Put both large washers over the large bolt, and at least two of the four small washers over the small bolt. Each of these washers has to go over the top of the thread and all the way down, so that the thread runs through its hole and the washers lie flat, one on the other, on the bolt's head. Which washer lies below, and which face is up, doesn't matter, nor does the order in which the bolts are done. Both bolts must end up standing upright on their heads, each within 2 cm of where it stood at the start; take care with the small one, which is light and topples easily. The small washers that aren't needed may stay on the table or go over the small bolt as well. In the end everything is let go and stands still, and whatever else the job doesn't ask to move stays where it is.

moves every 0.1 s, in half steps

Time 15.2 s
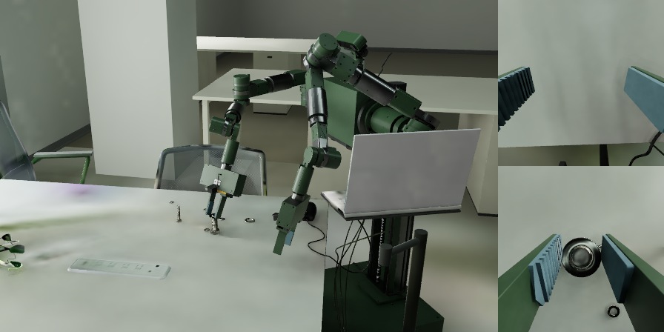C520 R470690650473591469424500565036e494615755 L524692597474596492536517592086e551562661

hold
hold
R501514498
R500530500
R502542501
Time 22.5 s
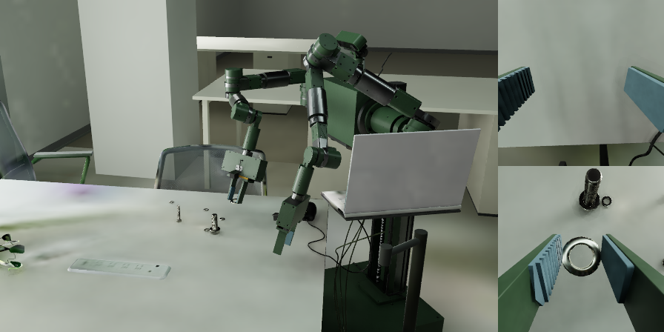C520 R485683663473591469424499565036e486611766 L524692597474596492536517592086e551562661

R424494441
R431498450
R443502456
R461504467
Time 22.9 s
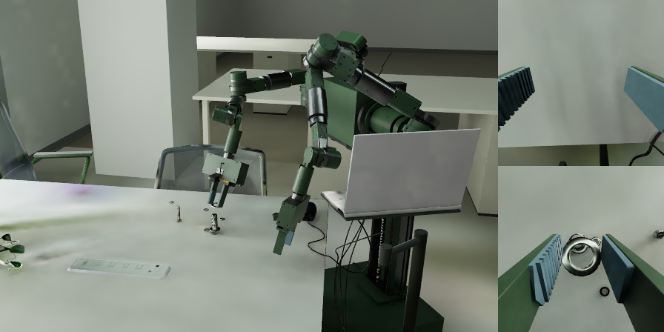C520 R471682653473591469424499565036e491613759 L524692597474596492536517592086e551562661

R475508476
R488514485
R502518494
R505516498
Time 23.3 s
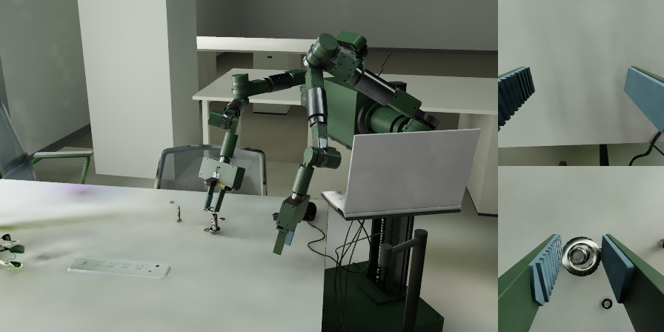C520 R469685650473591469424500565036e493614756 L524692597474596492536517592086e551562661

R505514498
R505508498
hold
hold
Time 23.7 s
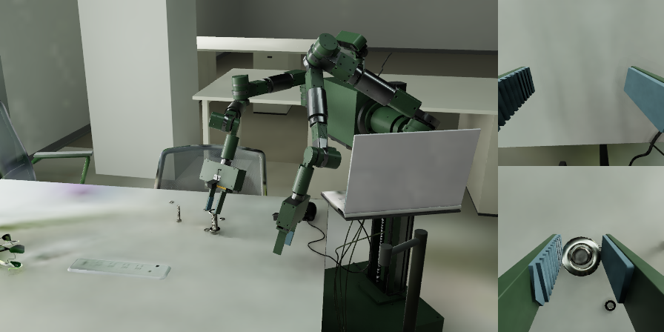C520 R470686650473591469424500565036e493615755 L524692597474596492536517592086e551562661

hold
R494502504
R491504507
R494504506
hold
R506502496
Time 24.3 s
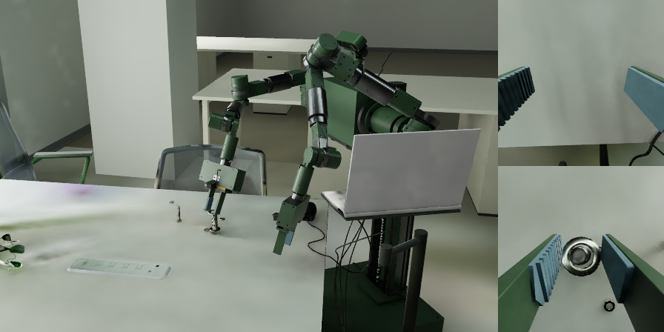C520 R470687650473591468424500565036e493616756 L524692597474596492536517592086e551562661

R511504493
R508502496
hold
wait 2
R500506500
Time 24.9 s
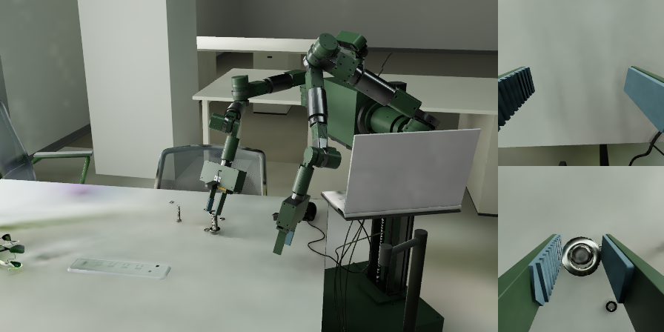C520 R470687650473591469424500565036e493616756 L524692597474596492536517592086e551562661

R500512500
R500514500
R500514500
R500508500
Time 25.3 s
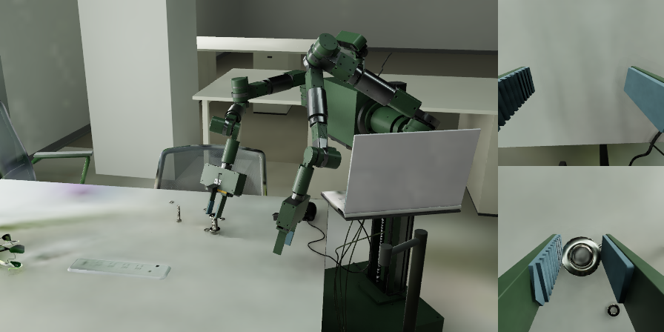C520 R470690650473591469424500565036e493617756 L524692597474596492536517592086e551562661

hold
hold
hold
R501514498
R501526498
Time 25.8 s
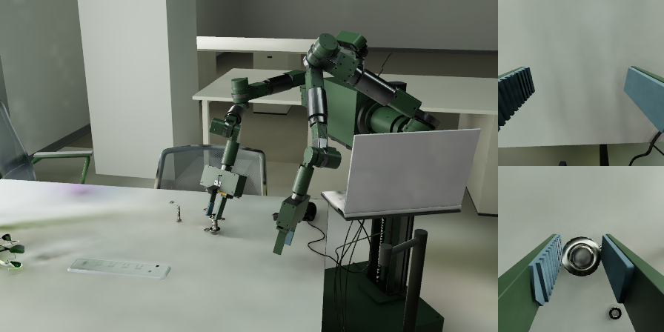C520 R470692650473591468424500565036e493619755 L524692597474596492536517592086e551562661

R502538501
R501544503
R500534500
R500522500
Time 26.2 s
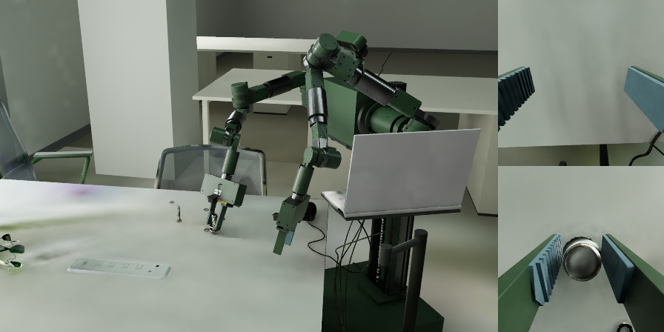C520 R471700650473591469424500565036e493623755 L524692597474596492536517592086e551562661

R500510500500500500516
R500504500500500500516
R500500500500500500507
hold
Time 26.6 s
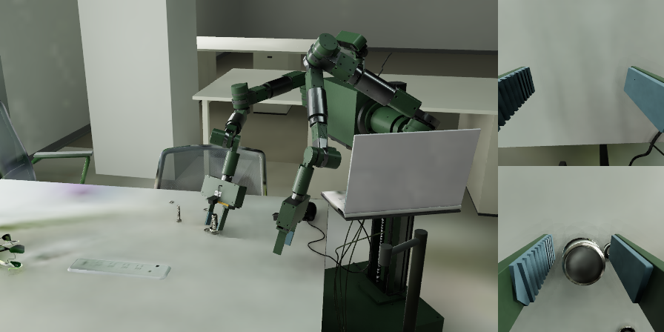C520 R471700650473591469424500565051e494623755 L524692597474596492536517592086e551562661

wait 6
R500488500
R500476500
R500454500
R500432500
R499434508500500500484
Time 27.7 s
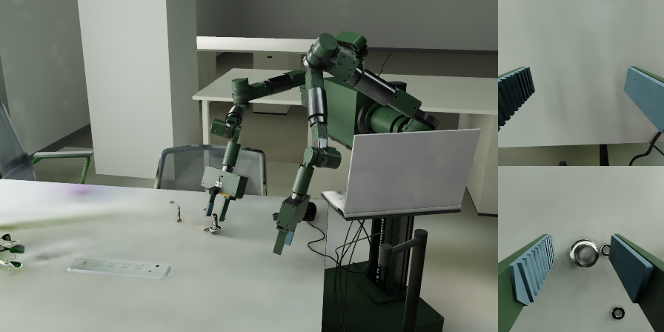C520 R471690650474591469423500564046e493618756 L524692597474596492536517592086e551562661

R500440517500500500484
R505464544500500500494
R507486568
R509504586
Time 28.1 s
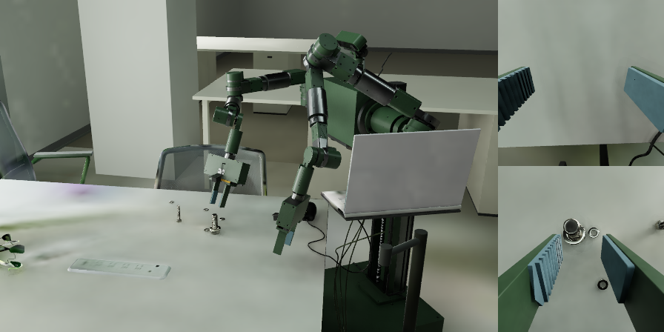C520 R473684658474591468423501564037e487613764 L524692597474596492536517592086e551562661

R510512597
R505528576
R504540553
R499548527
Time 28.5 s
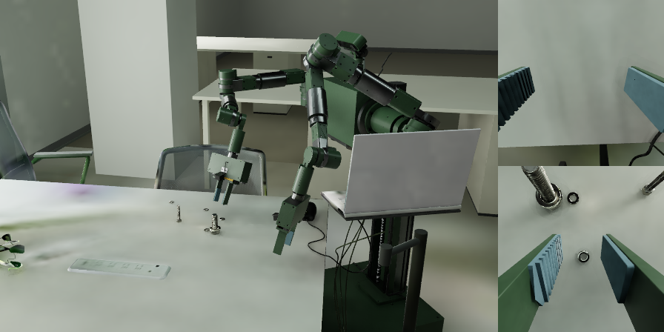C520 R475690675474591468423500564036e479614778 L524692597474596492536517592086e551562661

R501556509e496540505
R502548501
R504538499
R505526498
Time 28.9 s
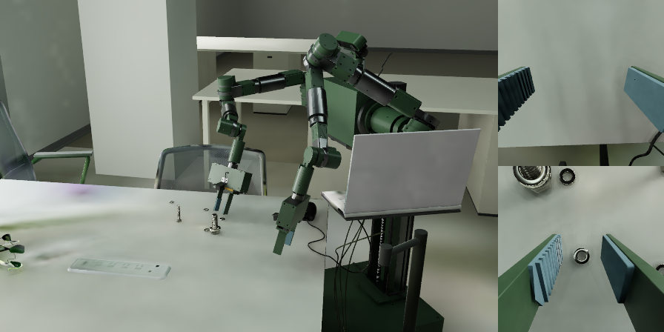C520 R475699676474591469424500564036e478620779 L524692597474596492536517592086e551562661

R506518496
R503510497
hold
hold
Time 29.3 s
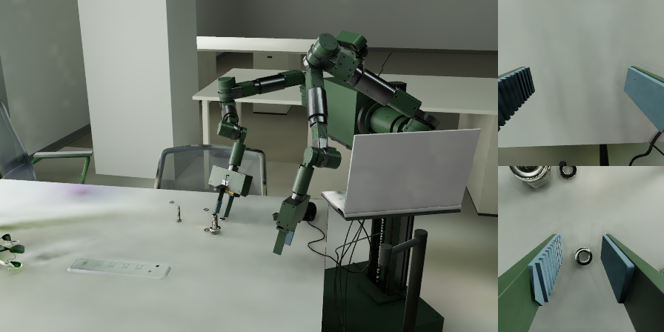C520 R476701675474591469424500565036e479622778 L524692597474596492536517592086e551562661

hold
R497504503
R495508509
R495508509
R493508508
R496504505
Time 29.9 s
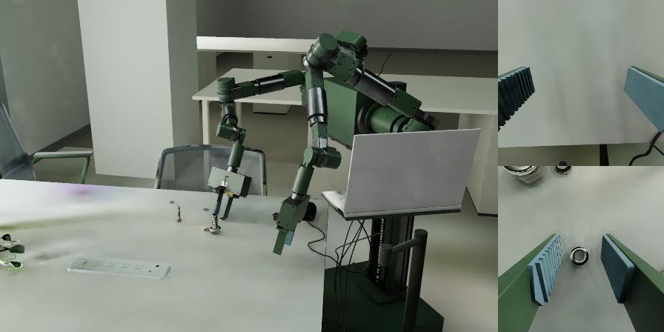C520 R475703676474591469424500565036e478622779 L524692597474596492536517592086e551562661

hold
R503506497
R508512495
R506512496
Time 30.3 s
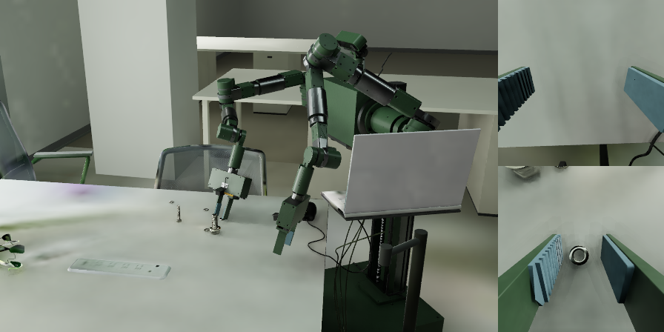C520 R475704676474591469424500565036e478623779 L524692597474596492536517592086e551562661

R503510499
R500510500
R500510500
R502504501
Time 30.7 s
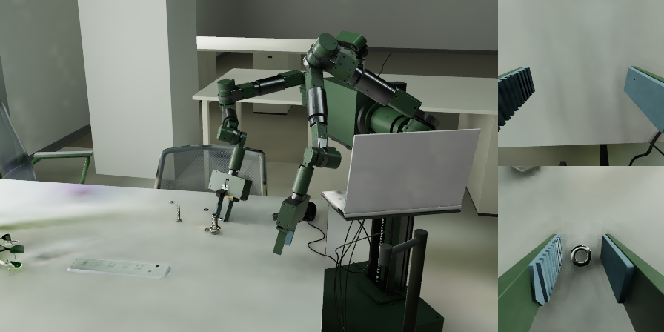C520 R475706676474591469424500564036e478624779 L524692597474596492536517592086e551562661

hold
R500502500500502500474
R500502500500502500474
R500500500500502500488
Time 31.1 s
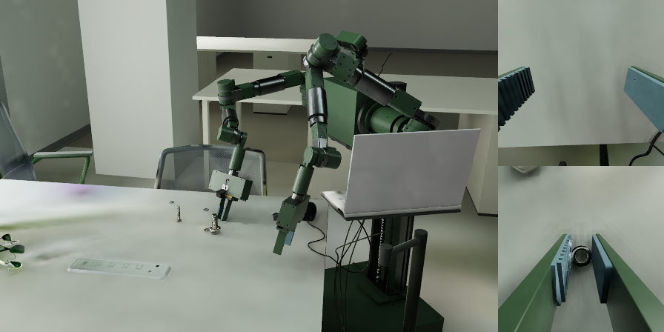C520 R476706676473591468424500565019e478624779 L524692597474596492536517592086e551562661

R500500500500500500491
R500500500500500500491
R499500502500500500492
hold
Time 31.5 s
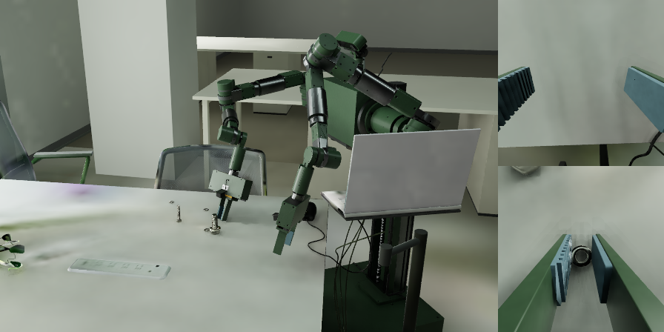C520 R476706676473591468424500565019e478624779 L524692597474596492536517592086e551562661

hold
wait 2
R500486500
R500474500
R498448499
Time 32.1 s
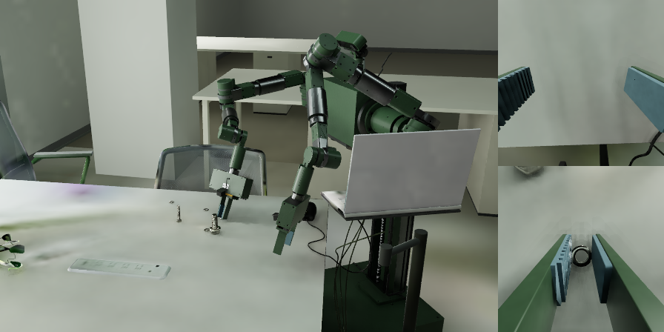C520 R476703676474591469424500565019e478622779 L524692597474596492536517592086e551562661

R492420497
R470416496
R448420496
R425444494
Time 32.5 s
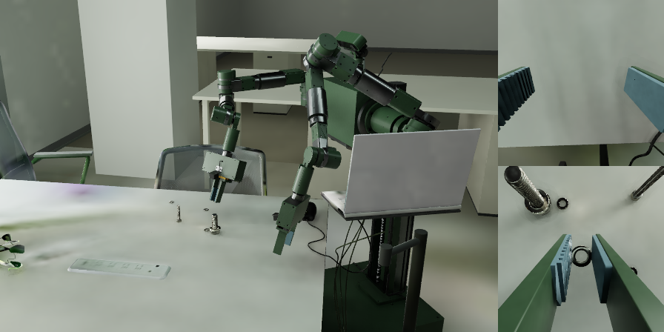C520 R468687675474591469423500564019e478615780 L524692597474596492536517592086e551562661

R409466493
R405486493
R403496493
R417500494
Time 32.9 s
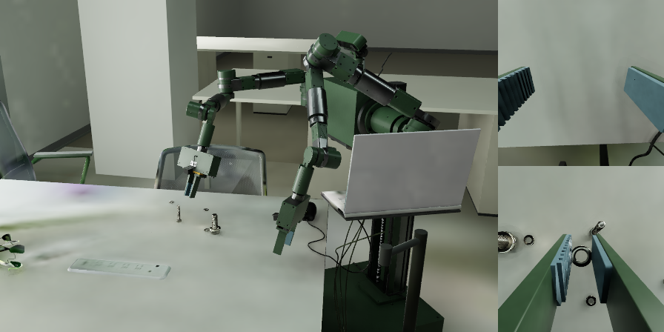C520 R446683675473591469424499565019e478614779 L524692597474596492536517592086e551562661

R428500493
R449504494
R463508495
R485514495
